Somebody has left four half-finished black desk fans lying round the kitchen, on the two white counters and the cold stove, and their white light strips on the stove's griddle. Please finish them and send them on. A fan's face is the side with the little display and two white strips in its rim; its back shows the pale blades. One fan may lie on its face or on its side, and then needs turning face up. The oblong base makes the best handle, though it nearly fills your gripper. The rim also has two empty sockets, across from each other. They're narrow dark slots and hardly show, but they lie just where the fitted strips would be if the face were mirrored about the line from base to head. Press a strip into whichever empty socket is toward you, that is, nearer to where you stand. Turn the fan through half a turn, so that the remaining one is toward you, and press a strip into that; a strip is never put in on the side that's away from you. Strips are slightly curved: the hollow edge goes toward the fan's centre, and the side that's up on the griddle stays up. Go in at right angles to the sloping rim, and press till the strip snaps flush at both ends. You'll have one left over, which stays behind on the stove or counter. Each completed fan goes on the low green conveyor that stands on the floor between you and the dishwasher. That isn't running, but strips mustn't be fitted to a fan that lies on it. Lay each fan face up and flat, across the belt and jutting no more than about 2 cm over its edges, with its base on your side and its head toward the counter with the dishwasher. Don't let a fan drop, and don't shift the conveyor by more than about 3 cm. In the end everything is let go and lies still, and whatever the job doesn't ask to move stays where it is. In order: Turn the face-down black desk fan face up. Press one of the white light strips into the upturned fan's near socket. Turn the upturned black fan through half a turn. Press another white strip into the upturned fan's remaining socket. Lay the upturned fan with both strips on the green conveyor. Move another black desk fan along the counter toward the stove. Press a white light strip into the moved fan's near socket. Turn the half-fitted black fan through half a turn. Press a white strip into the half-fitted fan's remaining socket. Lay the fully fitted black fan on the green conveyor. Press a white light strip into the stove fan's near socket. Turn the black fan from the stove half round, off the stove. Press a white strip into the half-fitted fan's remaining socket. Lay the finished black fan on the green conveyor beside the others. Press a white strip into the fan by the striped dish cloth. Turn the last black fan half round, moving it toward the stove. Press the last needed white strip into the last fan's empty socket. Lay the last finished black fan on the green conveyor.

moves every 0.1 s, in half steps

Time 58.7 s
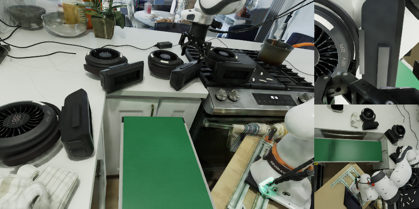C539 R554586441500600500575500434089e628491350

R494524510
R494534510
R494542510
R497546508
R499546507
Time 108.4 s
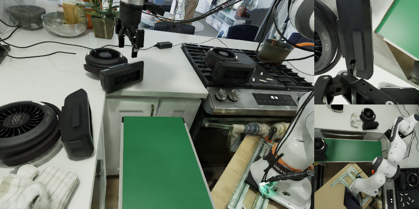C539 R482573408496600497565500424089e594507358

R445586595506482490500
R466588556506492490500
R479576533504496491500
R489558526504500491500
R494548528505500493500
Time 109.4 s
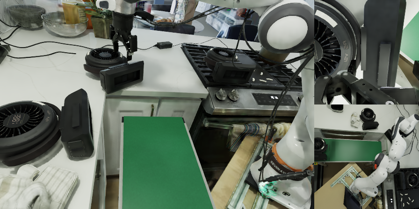C539 R477584418501600500570499429089e585518365

R496508502
R498494496
R500490496
R503492496
R505496497
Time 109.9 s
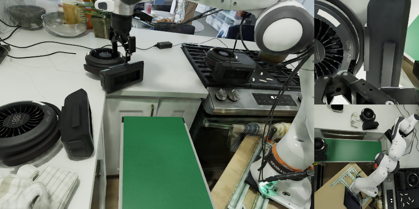C539 R476584418500600500570500428089e584519365

R507498496
R507498496
R507498496
R507500496
R507500496
R507502496
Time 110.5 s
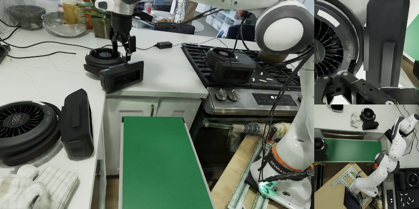C539 R476584418500600500570500428089e584519365

R505502497
R504502498
hold
hold
hold
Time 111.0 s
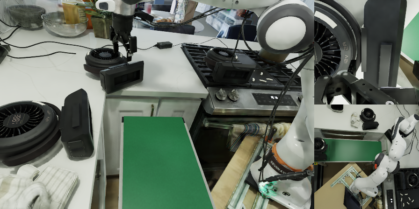C539 R477584417501600500570499428089e584518365

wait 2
R499518503
R502536504
R502548504
R500552504
R500548504
R497540504
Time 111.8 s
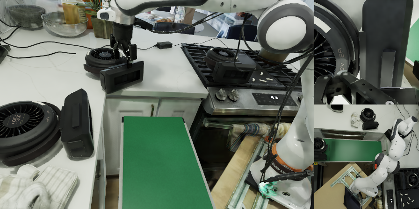C539 R478592418502600499569498428089e584518365

R496532505
R496526505
R496522505
R494520505
R493518504
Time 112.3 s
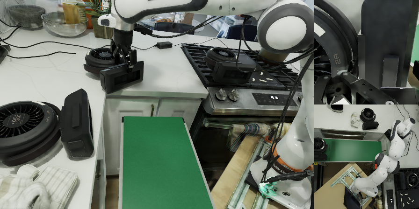C539 R478597418502600499569498428089e584518365

R493518504
R493518504
R494514505
R494510505
R492506506
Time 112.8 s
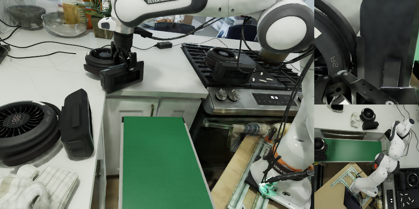C539 R478599417502600499569498428089e584518365

R492502506
R492502506
R492502506
R494502505
R496502505
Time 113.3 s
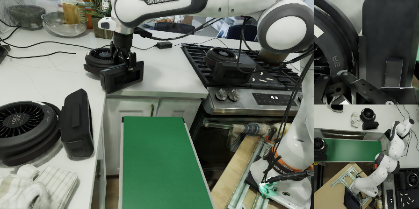C539 R478599418501600500569499428089e584518365

R497502504
hold
hold
R499502503500500500460
R498502501500500500460
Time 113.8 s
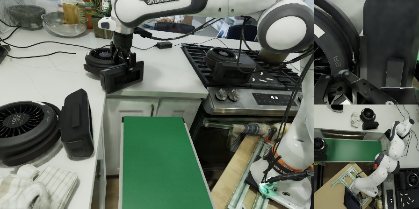C539 R478599418501600500569500428082e584518365

R498502501500500500460
R498502501500500500460
R498502501500500500460
R498502501501500502460
R498478501
R498454501
R541446515500488500490
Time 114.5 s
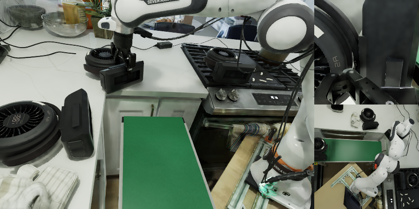C539 R478599418501600500570500428077e586517365

R587438530500478500490
R637438544500468500490
R677442551498464501490
R695448553499460503490
R701454546500458504490
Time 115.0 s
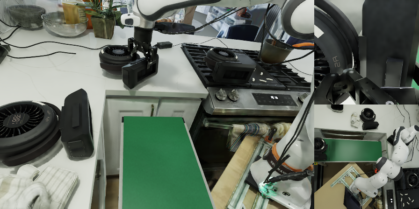C539 R500594429502600500583498444077e597507364

R699460538500456504490
R694462533500456504490
R690464533501456506490
R686462535501456506490
R662474532503460505490
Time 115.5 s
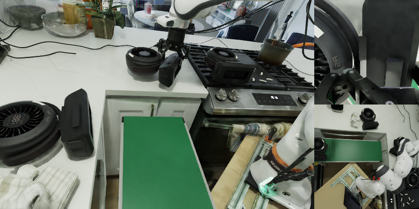C539 R536593440503600498595497468077e616496360

R639484526503466505490
R584500511504476507490
R539510498504486507490
R507502492503492505490
R494490492503496505490
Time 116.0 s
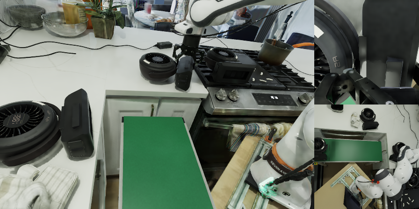C539 R551598443502600498598497480077e623493357

R489476497503498505490
R487470497503498505490
R487470497503500505490
R489470497
R490472498
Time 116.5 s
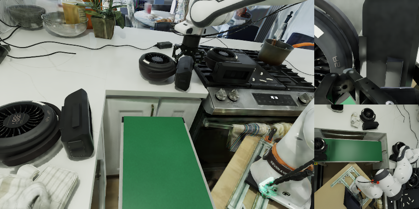C539 R550597442501600499598498481077e623493357

R495476498
R498486501
R500494500
R503502501
R502506499
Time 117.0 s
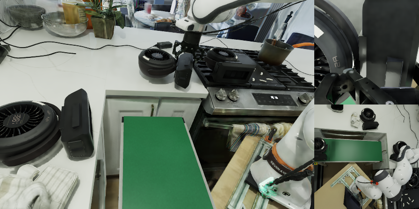C539 R550594443500600501598500481077e625492356

R502506499
R501506497
R498506496
R499504498
hold
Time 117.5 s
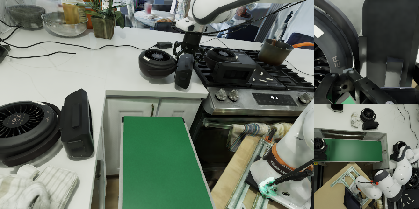C539 R550595442500600500598500480077e625492356

hold
hold
hold
R498508501
R497514504
R497514504
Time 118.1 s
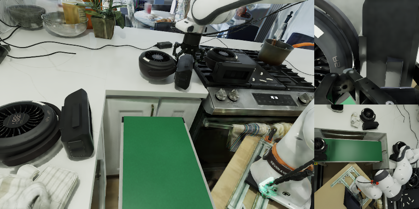C539 R550596442500600499598499480077e624492356

R497518504
R497518504
R496518505
R496520505
R496520506
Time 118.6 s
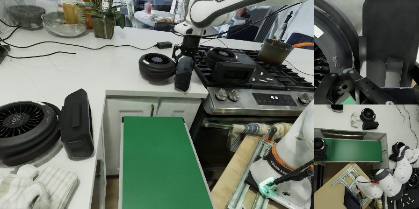C539 R550598442502600498598498480077e623493357

R496520506
R496516506
R496516506
R496516506
R496516505
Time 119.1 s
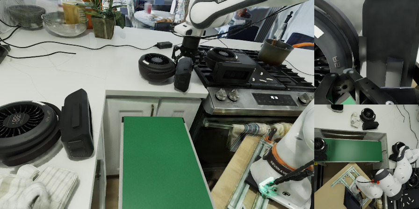C539 R550599442501600499598499480077e623493357

R497512504
R499510503
R499510503
R499510503
R499508503503498501514
R498506501503498501512
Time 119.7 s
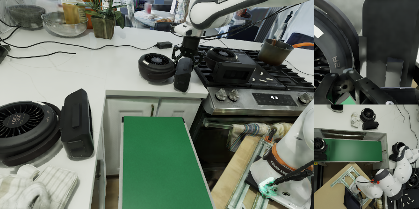C539 R550599442500600499598499480080e623493357

R500504500503498501512
R503502496502498499506
R504492495
R504482498
R504446498
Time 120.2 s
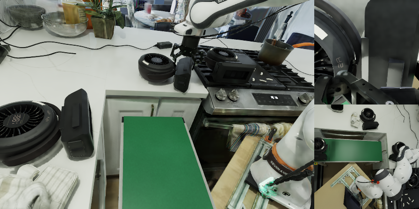C539 R549598443499600500598501480089e624493357

R505414497
R527384500498514496460
R547368505497530495460
R584364515497558495460
R613368528496576493460
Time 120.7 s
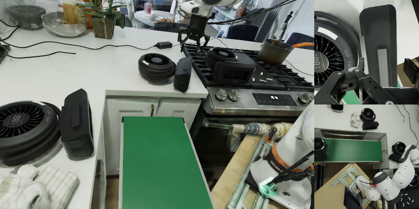C539 R553577445497600501593503463060e629491353

R638392537496590493468
R653414541495596491478
R667450545495598491488
R675478548495600491500
R680496549495600491500
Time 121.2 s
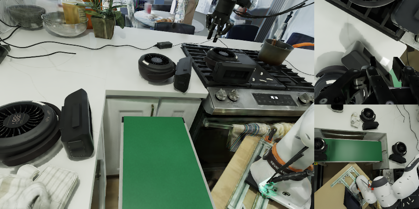C539 R580562456497600501554503416033e638490349

R683508546495600491500
R684512543495598491500
R682512540494598492500
R681510538495598494500
R680510541495600494500
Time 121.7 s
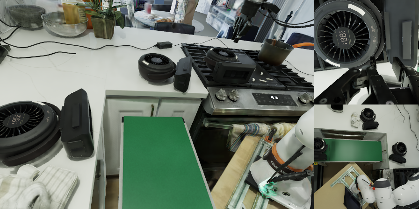C539 R613562467497600501493501400033e642489350

R677512542495600494500
R673516549495600491500
R656542551495600491500
R640566554494600492500
R617608548495600494500
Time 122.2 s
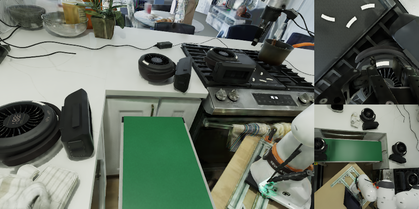C539 R643566475498600501435500424033e643490354

R599638544495600494500
R586662537495600496500
R580676529494600496500
R562662520495578498500
R547646512496558497500
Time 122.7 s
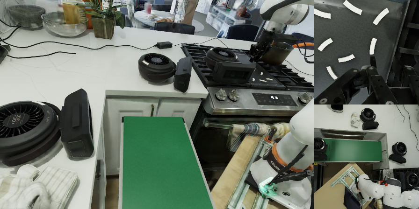C539 R658593482499600501404499474033e640494366

R528608506496534497500
R513576500496518497500
R504550495496508497500
R504538494
R504532494
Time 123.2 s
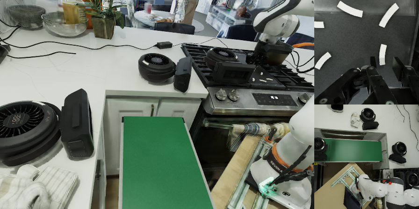C539 R660605483499600500401499484033e638496372

R503532492
R503530492
R503528492
R503524492
R503522492
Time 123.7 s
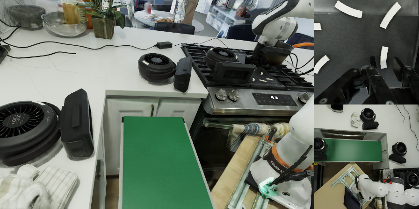C539 R660608483499600500401499485033e637497373

R503518492
R503516492
R503514492
R503514492
R501512493
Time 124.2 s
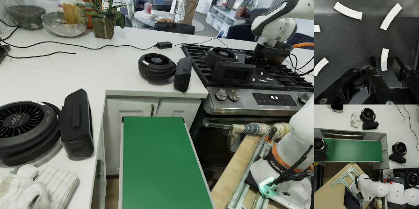C539 R660610482499600500401499486033e637497374

R502508495
R501504497
hold
hold
hold
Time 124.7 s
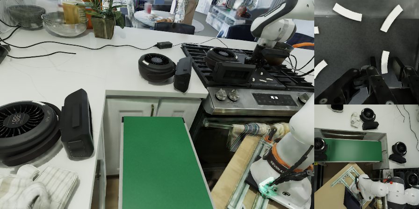C539 R660611482499600499401499485033e637497374

hold
R504498498
R504498498
R504498498
hold
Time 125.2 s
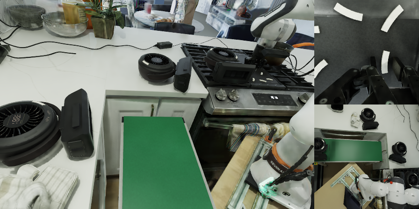C539 R660610482500600499401500485033e637497374

hold
hold
hold
R498502501502502499492
R498506501502502499492
R497508499502502499487
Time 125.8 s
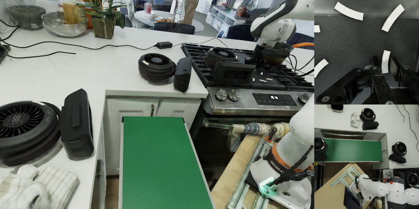C539 R660611482500600500401500484024e637497374

R497510499500502500493
R499508498500502500491
R501508497
R501508497500502500495
R501508497
